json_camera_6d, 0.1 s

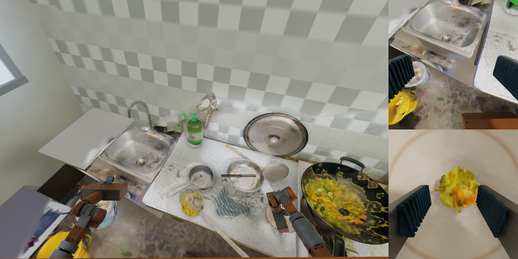R 433 446 935, 42 57 70, 6 76 -65, 52. L -375 261 898, 1 -1 100, 100 1 -1, 88. Base. Camera 1017, 0 -72 -70
{"right": {"position": [0.433, 0.446, 0.935], "rotation": [0.904, -0.318, -0.287, 0.061, 0.759, -0.649], "gripper": 0.052}, "left": {"position": [-0.375, 0.261, 0.898], "rotation": [0.013, -1.000, -0.006, 1.000, 0.013, -0.012], "gripper": 0.088}, "base": [0.000, 0.000, 0.000]}

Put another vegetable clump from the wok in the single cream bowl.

{"right": {"position": [0.433, 0.446, 0.935], "rotation": [0.904, -0.317, -0.286, 0.060, 0.758, -0.650], "gripper": 0.052}, "left": {"position": [-0.375, 0.261, 0.898], "rotation": [0.013, -1.000, -0.006, 1.000, 0.013, -0.013], "gripper": 0.088}, "base": [0.000, 0.000, 0.000]}
